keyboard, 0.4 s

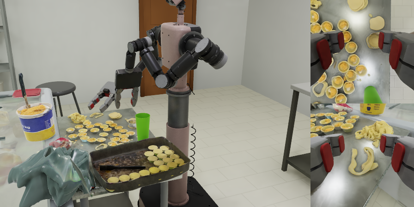R -406 790 2061, -47 41 -78, -85 3 53, 85. L -182 684 1849, -15 91 39, 95 2 33, 83. Base. Camera 845, 0 34 94, 100 0 0

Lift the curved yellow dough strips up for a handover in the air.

R> a2 f34 w3 q1 x1 L> z3
